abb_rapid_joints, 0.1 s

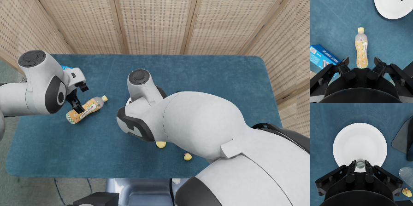R joints 21 28 9 -123 -6 149 -4, 486 35 43, -4 1 -100, -12 -99 0, 29. L joints -2 7 11 -138 2 145 17, 488 327 134, -1 4 -100, -82 -57 -2, 85. Camera 228 -27 844, 36 1 -93, 4 -100 1
T_ROB_R: MoveAbsJ [20.5,28.2,9.4,-122.5,-6.2,148.6,-4.2], vmax, fine, tool0;
T_ROB_R: g_MoveTo 29.4;
T_ROB_L: MoveAbsJ [-2.5,7.4,11.0,-138.2,1.8,145.2,16.6], vmax, fine, tool0;
T_ROB_L: g_MoveTo 84.9;

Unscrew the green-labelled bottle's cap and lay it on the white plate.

T_ROB_R: MoveAbsJ [21.8,27.9,8.2,-122.7,-7.4,150.0,-2.0], vmax, fine, tool0;
T_ROB_R: g_MoveTo 0.4;
T_ROB_L: MoveAbsJ [-2.3,7.4,11.2,-138.2,2.2,143.9,14.7], vmax, fine, tool0;
T_ROB_L: g_MoveTo 85.0;
